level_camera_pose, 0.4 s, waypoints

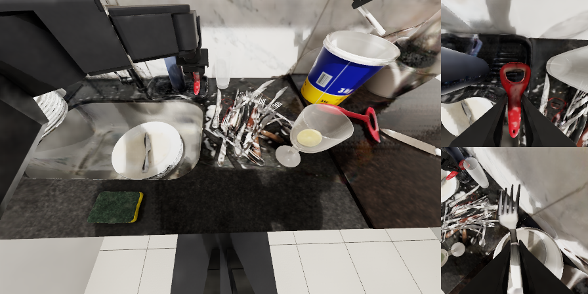R 354 83 476, -36 87 34, 66 -2 75, 14. L -90 286 474, -2 96 28, 100 0 5, 26. Base. Camera 357, 1 87 50, 100 -1 0
R588521369464587534566498575014 L478571369498596528600500505026 B500500500

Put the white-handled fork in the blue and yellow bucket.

R599525371459581542568497573009 L476573373498596528600500507023
